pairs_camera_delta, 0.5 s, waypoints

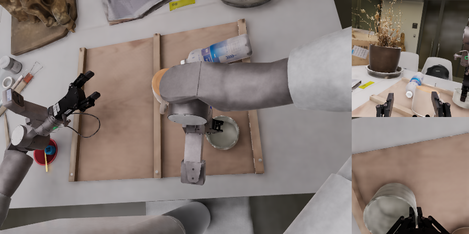R 83 37 663, 25 27 93, -96 -8 28, 3. L -222 -84 670, 79 -53 -30, 36 80 -47, 67. Camera 706, -25 -24 -94

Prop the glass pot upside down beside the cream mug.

R: position x=-99 y=-119 z=-59 rotation rx=+26.9 ry=-10.0 rz=-6.3 grip=-3 | L: position x=+17 y=+0 z=+13 rotation rx=-4.9 ry=-2.6 rz=-1.7 grip=+3
